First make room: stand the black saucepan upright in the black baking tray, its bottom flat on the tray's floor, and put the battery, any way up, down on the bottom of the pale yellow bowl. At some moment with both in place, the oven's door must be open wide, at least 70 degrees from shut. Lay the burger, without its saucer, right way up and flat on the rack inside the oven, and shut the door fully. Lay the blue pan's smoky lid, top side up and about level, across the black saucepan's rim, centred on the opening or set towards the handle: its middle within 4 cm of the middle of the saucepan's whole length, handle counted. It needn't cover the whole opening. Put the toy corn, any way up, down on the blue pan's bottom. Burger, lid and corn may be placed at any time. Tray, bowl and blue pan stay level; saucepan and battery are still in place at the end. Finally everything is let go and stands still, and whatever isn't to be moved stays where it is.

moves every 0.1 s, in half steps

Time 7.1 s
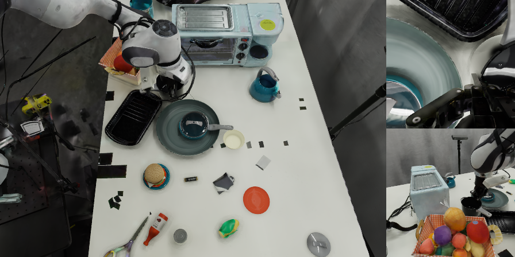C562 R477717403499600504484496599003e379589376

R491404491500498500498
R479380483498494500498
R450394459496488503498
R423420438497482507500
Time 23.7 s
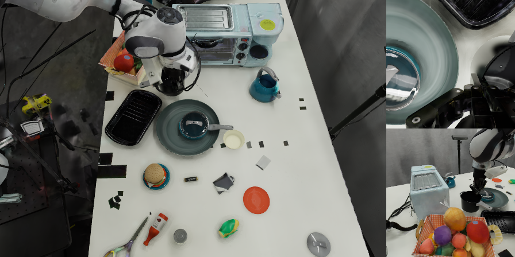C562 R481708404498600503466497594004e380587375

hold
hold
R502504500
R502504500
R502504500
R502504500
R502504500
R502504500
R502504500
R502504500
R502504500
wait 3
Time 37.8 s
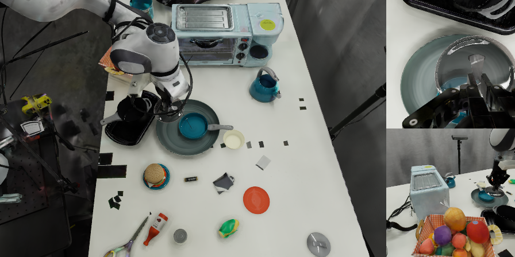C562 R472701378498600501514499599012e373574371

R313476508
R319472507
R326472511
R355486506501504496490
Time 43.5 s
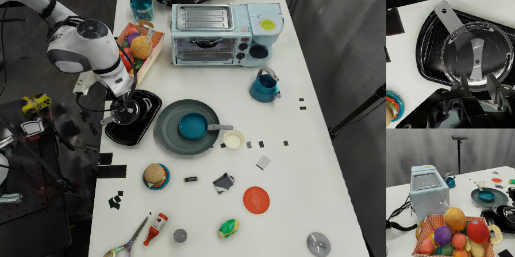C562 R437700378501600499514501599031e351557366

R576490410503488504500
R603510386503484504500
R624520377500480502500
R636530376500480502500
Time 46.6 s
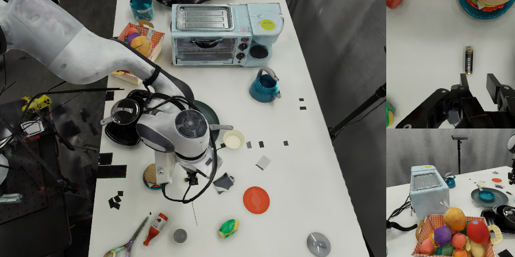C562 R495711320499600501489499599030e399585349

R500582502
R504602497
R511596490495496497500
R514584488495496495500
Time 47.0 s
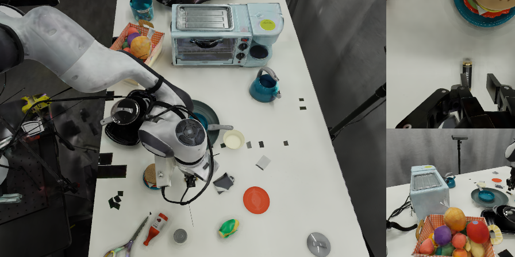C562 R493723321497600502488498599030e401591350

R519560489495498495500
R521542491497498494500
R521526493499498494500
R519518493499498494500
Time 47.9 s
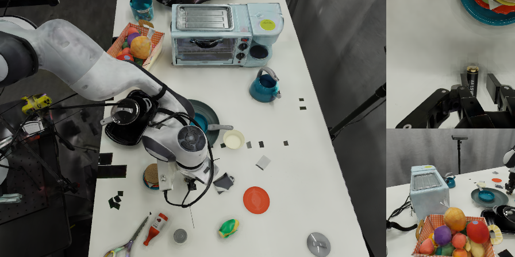C562 R494731320497600501487498599030e404597349

R513506492497500494500
R509506493
R505504495
R504502497
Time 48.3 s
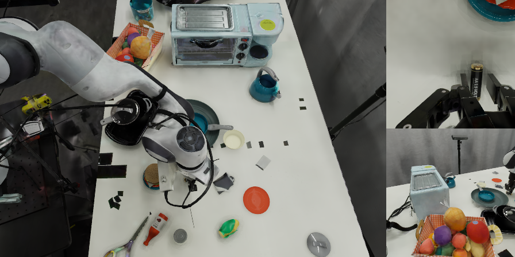C562 R495731319499600500487500599030e404598349

hold
hold
hold
hold
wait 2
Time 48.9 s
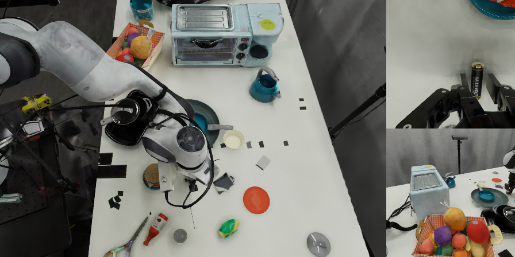C562 R496731319500600500487500599030e404598349

R498498500500500500470
R498498500500500500470
R498498500500500500473
R498498500500500500482
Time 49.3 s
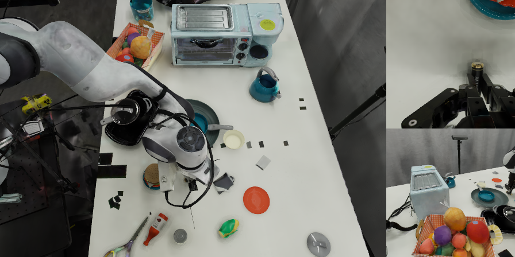C562 R496731319500600500487500599014e404598349

R498498500500500500487
R498498500500500500487
R498498500500500500487
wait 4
R498468500
R498438500
R501394504500498500490
R497360507
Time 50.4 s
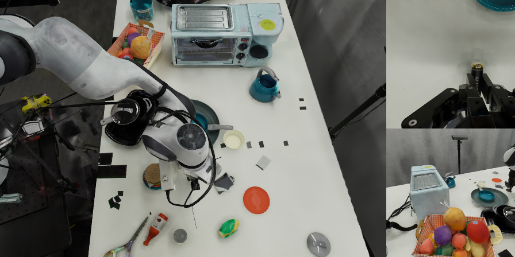C562 R498727319502600500487500599014e403596349

R504360526500486500490
R512374539498478500490
R535416564495462495490
R558454581493450491490
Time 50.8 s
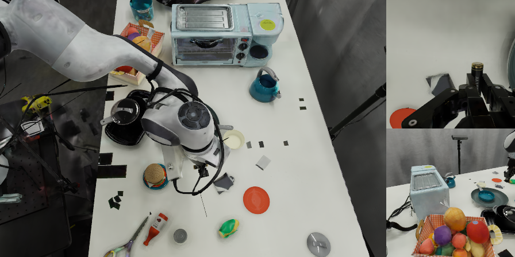C562 R505707326508600502475500597014e399586350

R584486595490440485490
R608506604487434480490
R626518603486430476490
R633528598486430476490
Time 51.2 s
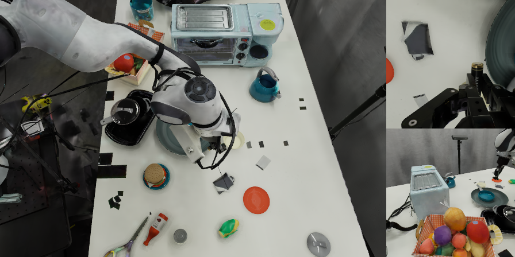C562 R518705343518598504446507584014e400590351

R625530581487438478490
R617528568487446482490
R596524549490458485490
R578520539490466487490
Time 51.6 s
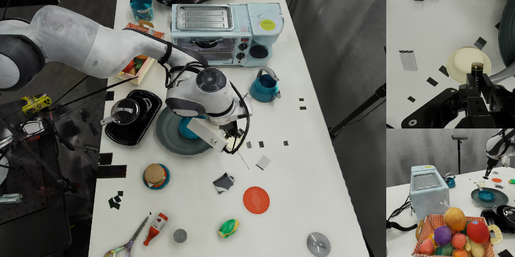C562 R532707354526596506428515568014e404601350

R552518523493478493490
R534514511493486495490
R521512505494492499490
R514510502494494499490
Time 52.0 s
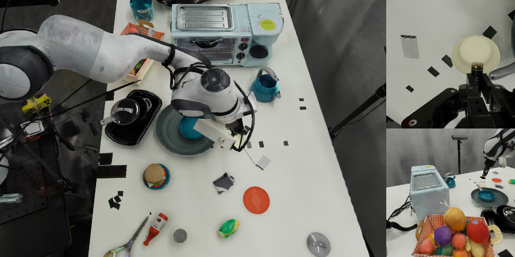C562 R536708356529596507424518563014e406606348

R510508501494496501490
R508508501494496501490
R504510501
R502508502
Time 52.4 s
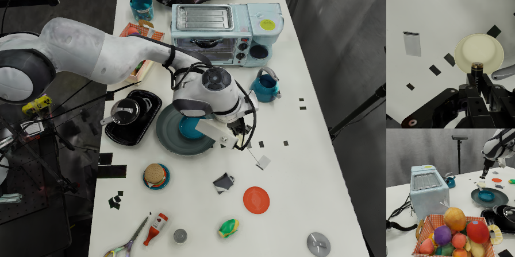C562 R538708356529595506423520561014e407608348

R500506500
hold
hold
R496496501
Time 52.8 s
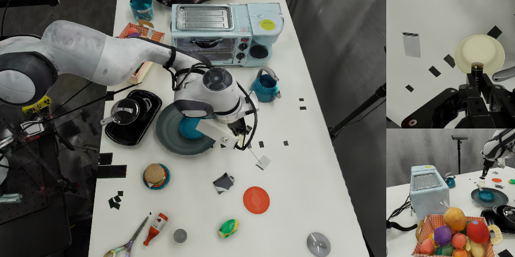C562 R538709356528596506423519561014e407609347

R496496501
R496498501
R496498501
R496498501
R496498501
R496498501
R496498501
R496498501
R496498501
R496498501
R496498501
hold
R498498498
R498498498
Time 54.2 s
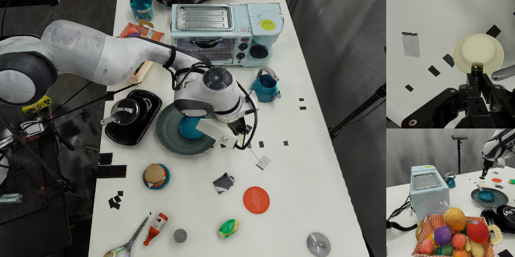C562 R538709357528596506423519561014e407609347

R497498496
R500524498
R502550498
R504574499500500498490
R508594501
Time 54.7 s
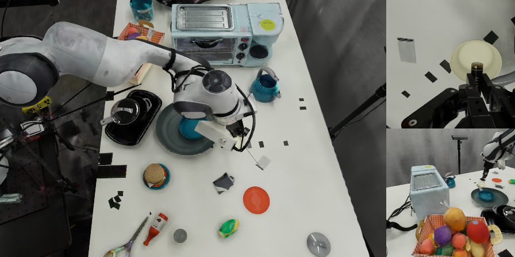C562 R536714356526596505423518561014e407611347

R514592502501500494490
R521580503503500490490
R525560503505500489490
R527544504505500489490
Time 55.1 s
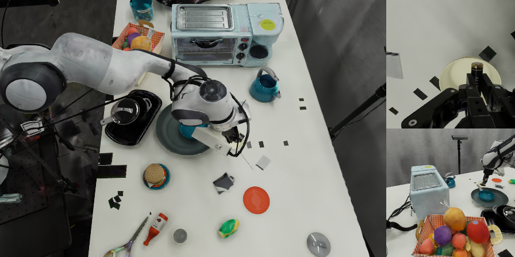C562 R534724355526597504423518561014e408617347

R527530504505500491490
R527524504505500491490
R527520506505500491490
R527518506505500491490
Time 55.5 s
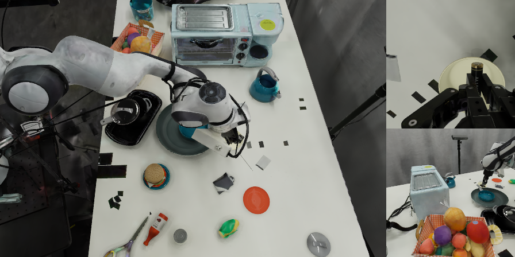C562 R534726355526596503423519561014e408618347

R527516504505500491490
R527514504505500491490
R525514505505500491490
R525514505505500491490
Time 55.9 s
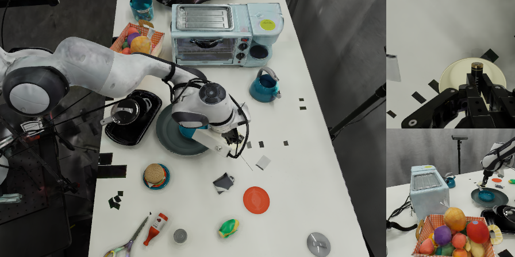C562 R534727355527596504423519561014e408619347

R523512505505500493490
R521504509505500493490
R518494514505500495490
R512492512
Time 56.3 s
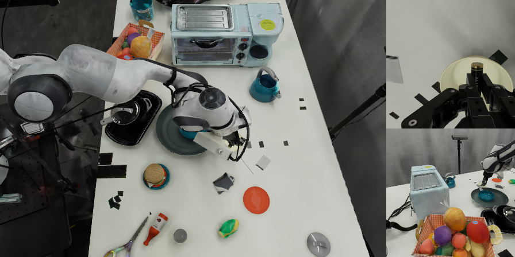C562 R536729355529596505424520561014e408623345

R506492511
R501494506
R498496502
R496498499
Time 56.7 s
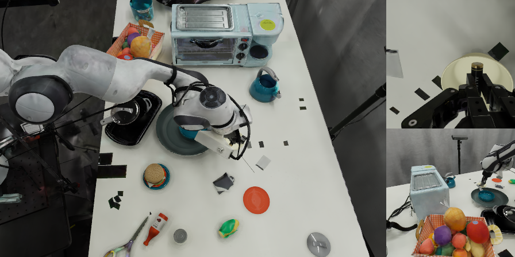C562 R538728356530595506424520561014e408624345

R495498497
R495500497
R495500497
R495500497
R496500499
R494500499
R494500499
R494500499
R494498499
R496498499
R496498501
R498496500
R498496500
R498496500
R498496500500500500514
R498496500500500500508
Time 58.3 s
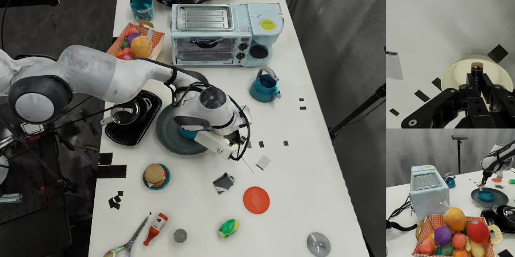C562 R537728356530595506424520562018e408623345

R498498500500500500508
hold
hold
hold
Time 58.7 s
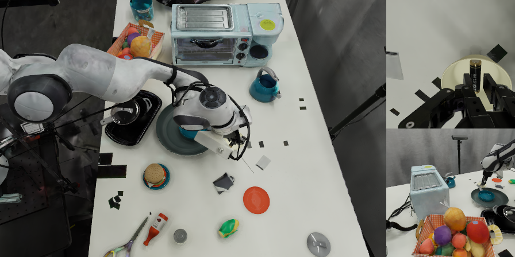C562 R537728356529595506424520562022e408623345

hold
hold
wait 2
R500466498
R495434495
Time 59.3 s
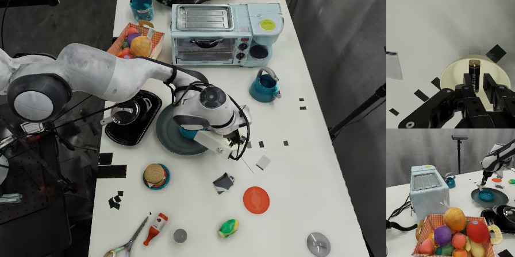C562 R537727356529595506424519562022e408621345

R491398481
R484374470498502500500
R474388433499506504500
R464412402497510508500
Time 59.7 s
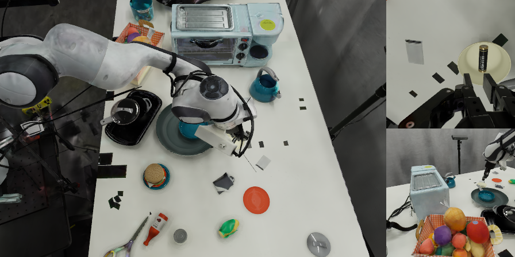C562 R537711351531595505425521562022e407608346

R455444365498514512500
R453466339498516512500
R456478329500518512500
R459480324500518512500
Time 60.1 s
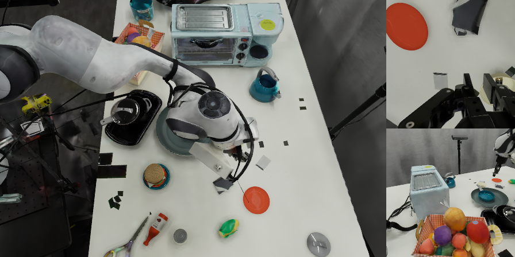C562 R532705328526597501429518568022e406598342

R461476326500518512500
R466474329502518512500
R469472335502518512500
R473472336502518512500
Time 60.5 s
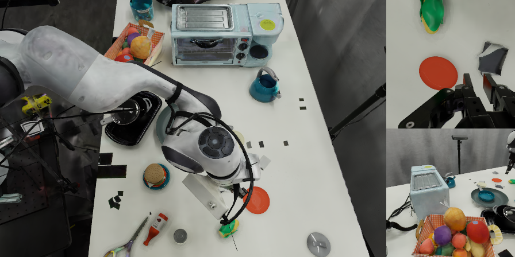C562 R526701301520598499435514575022e407594333

R477474354499516510500
R484478371499514508500
R492482404499510506500
R500486427499506504500
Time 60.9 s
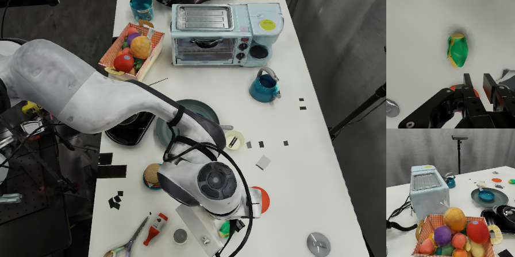C562 R522699282516599498441511580022e408592326

R506490459
R511494478
R513496490
R515496492
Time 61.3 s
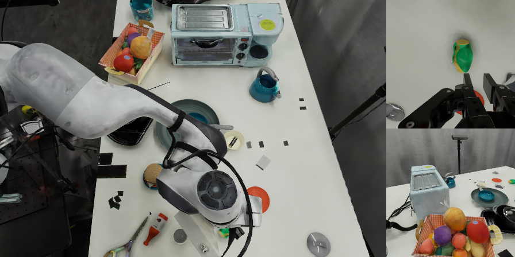C562 R521698279515599499442510581022e408592324

R513496492
R513498492
R513498490
R509502489
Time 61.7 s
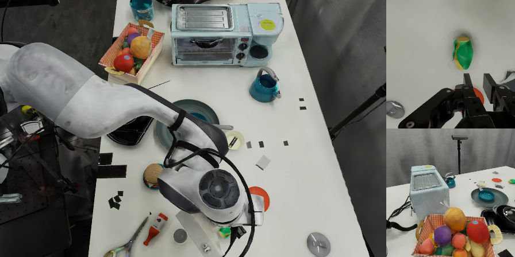C562 R522697279515599499441510580022e408592324

R507506489
R505510491
R504510497
R502506502
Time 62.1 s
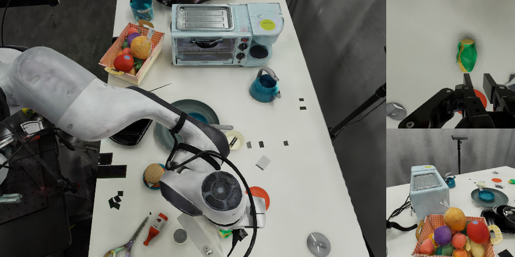C562 R523698278515599497441511580022e409594323

R503502504
R503498504
R500496502
R498496500
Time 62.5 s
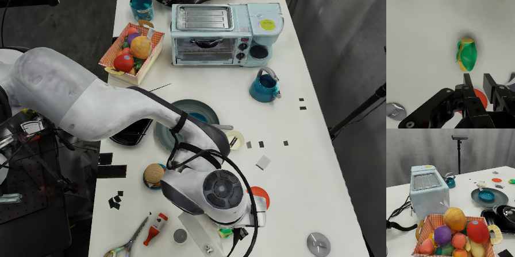C562 R523698278515599497441511580022e409594323

hold
hold
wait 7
R502520500500500500540
R504544497500498502540
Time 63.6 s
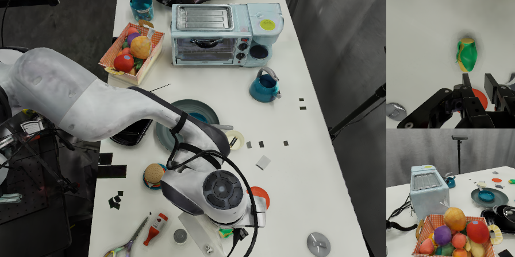C562 R523698278515599497441511580029e409595323

R508568497500498502540
R513586492498496502540
R523596489496494501532
R531600488496494499524
